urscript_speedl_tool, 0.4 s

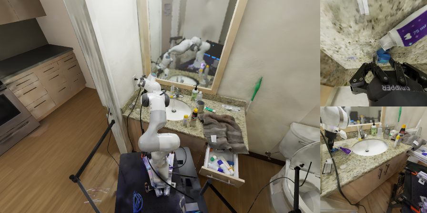R -192 1014 1320, -37 90 21, -49 0 -87, 55. Camera 1028, 0 67 74, 100 0 0

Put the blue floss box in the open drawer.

speedl(in_tool([0.000, -0.001, 0.001, 0.00, 0.00, 0.00]), a=5)
rq_move(97)
